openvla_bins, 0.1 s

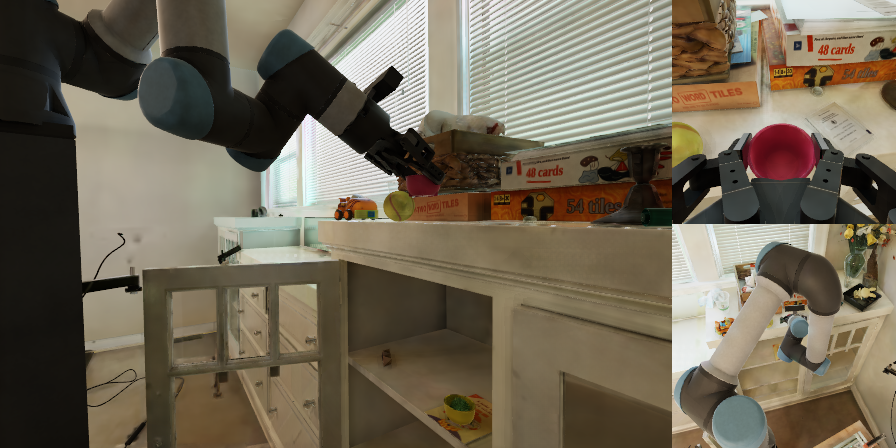R 146 -78 544, 78 55 29, 33 3 -94, 53. Camera 21, -2 -100 -3

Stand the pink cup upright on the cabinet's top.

139 131 134 128 128 128 37
